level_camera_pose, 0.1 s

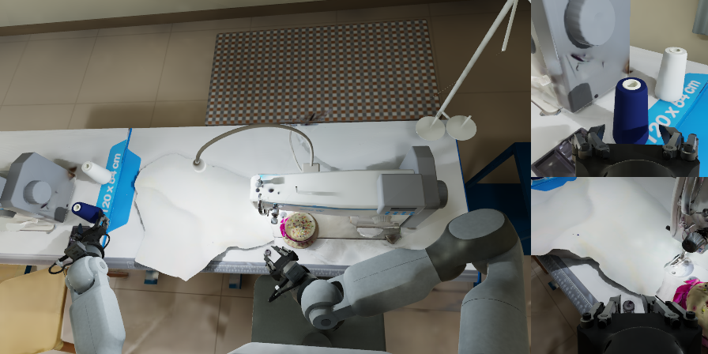R -135 1026 160, -50 71 49, 70 0 71, 32. L -753 1021 286, -49 50 72, 82 -1 57, 79. Camera 1074, -13 92 37, 99 14 0
R466757290450571549570500571032 L312755322451550572582499557079

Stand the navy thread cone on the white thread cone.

R478746288439561550564501576032 L308759326451550571582499557081
